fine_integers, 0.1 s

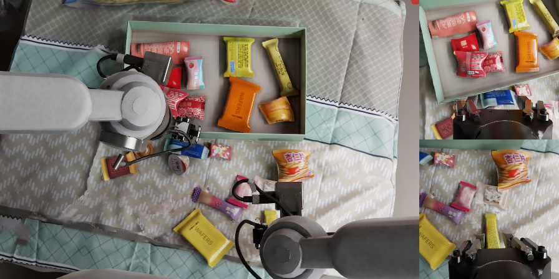R 225 -136 43, 16 2 -99, 16 -99 1, 31. L 375 68 94, 15 -15 -98, -13 -98 13, 67. Camera 120 -30 1170, 22 3 -97, 14 -99 0
22508,-13553,4279,-31160,-2597,-2572,3112,37474,6765,9439,29873,-1814,2367,6700

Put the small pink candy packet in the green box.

22379,-13853,7710,-30828,-4045,-2701,3188,34943,4107,9358,30008,-2089,2356,6039
